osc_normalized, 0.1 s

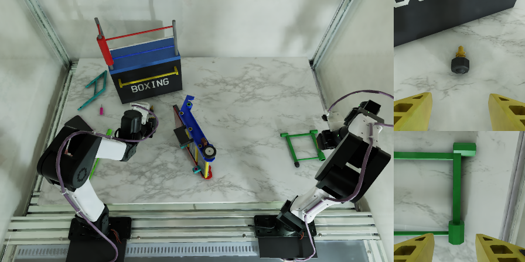R 273 -488 82, 27 2 -96, 13 -99 2, 34. L 403 184 52, 83 -14 -53, -17 -99 -1, 48. Camera -170 -5 946, 50 -1 -87, -1 -100 1

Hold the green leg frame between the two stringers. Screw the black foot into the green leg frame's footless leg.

[0.000, 0.000, 0.000, -0.004, -0.002, -0.001, 0.28, 0.000, -0.005, 0.004, 0.000, 0.000, 0.000, -0.03]
